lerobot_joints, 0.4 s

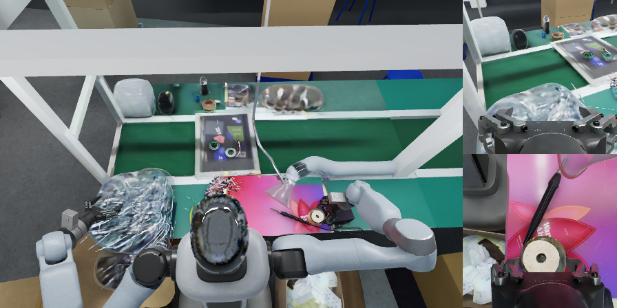R joints -57 -15 -14 99 24 14 -49, 260 -475 40, -1 28 -96, 100 0 -1, 74. L joints 131 -52 -109 -122 -51 33 51, 293 459 254, 75 -29 -59, -36 -93 0, 103. Camera -135 -13 1352, 50 -3 -86, -4 -100 1
{"right_j1.pos": -56.5, "right_j2.pos": -15.4, "right_j3.pos": -14.1, "right_j4.pos": 98.9, "right_j5.pos": 23.7, "right_j6.pos": 13.8, "right_j7.pos": -48.8, "right_grip.pos": 72, "left_j1.pos": 131.0, "left_j2.pos": -52.2, "left_j3.pos": -109.4, "left_j4.pos": -121.9, "left_j5.pos": -51.1, "left_j6.pos": 33.5, "left_j7.pos": 50.9, "left_grip.pos": 100}

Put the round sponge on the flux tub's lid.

{"right_j1.pos": -55.4, "right_j2.pos": -18.8, "right_j3.pos": -14.3, "right_j4.pos": 99.0, "right_j5.pos": 26.2, "right_j6.pos": 15.7, "right_j7.pos": -50.1, "right_grip.pos": 72, "left_j1.pos": 131.0, "left_j2.pos": -52.2, "left_j3.pos": -109.4, "left_j4.pos": -121.9, "left_j5.pos": -51.1, "left_j6.pos": 33.5, "left_j7.pos": 50.9, "left_grip.pos": 100}
